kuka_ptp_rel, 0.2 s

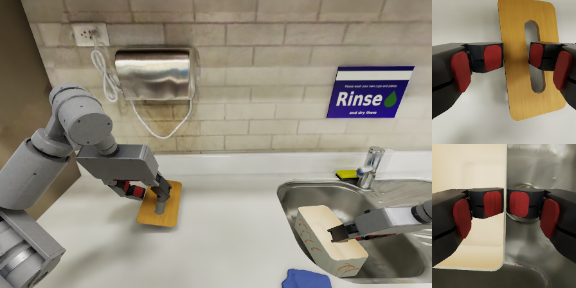R joints 141 -51 60 104 53 -96 -149, 624 -449 -75, 49 16 -86, 13 -99 -11, 1. L joints -155 -97 130 -88 -23 118 -45, 705 240 56, 45 -4 -89, -12 -99 -1, 19. Torso joints 492. Base. Camera 124 -1 547, 90 -1 -44, -2 -100 -1

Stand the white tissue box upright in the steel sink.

R: PTP_REL {A1 -0.41, A2 0.00, A3 -0.02, A4 0.00, A5 -0.29, A6 0.48, A7 -0.07}
R: GRIP(0.0)
L: GRIP(10.4)
